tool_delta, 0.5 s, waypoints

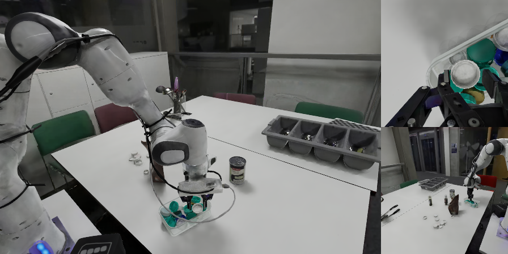R -9 589 570, 0 100 0, -100 0 -7, 48. Camera 636, -2 42 91, 100 6 0

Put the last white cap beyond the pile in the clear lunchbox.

R484534440500500504499
